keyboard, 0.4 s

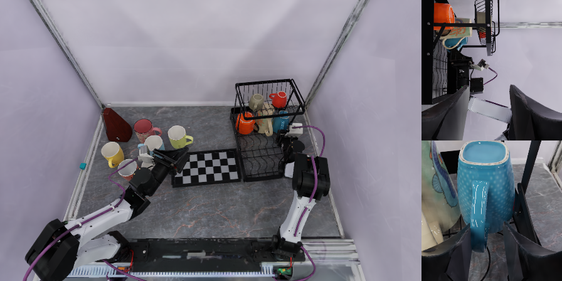R 355 902 617, 6 5 100, 100 1 -6, 36. L -97 732 403, 49 0 87, 0 -100 0, 48. Camera 981, 0 85 53, 100 0 0

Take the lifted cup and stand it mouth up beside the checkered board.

R> x1 L> r1
